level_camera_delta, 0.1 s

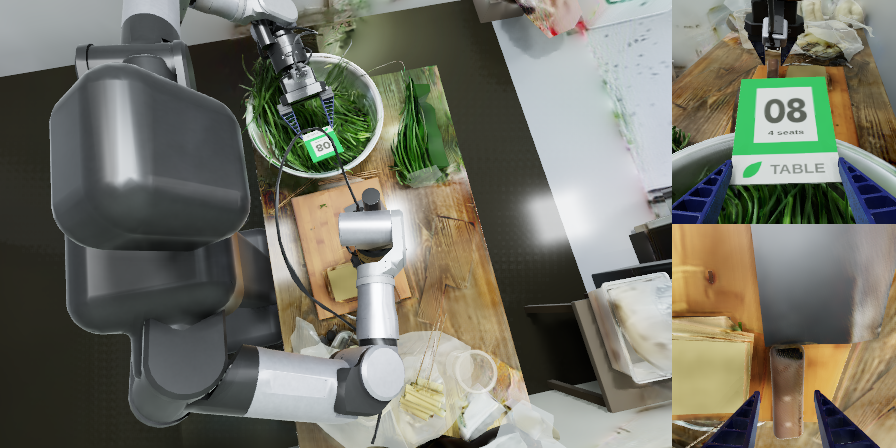R 114 976 128, 12 99 -5, 92 -9 39, 41. L -49 876 454, 36 28 -89, -93 2 -37, 79. Camera 1057, 0 97 23, 100 0 0

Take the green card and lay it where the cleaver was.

R500500500500500500505 L522500469505508500489
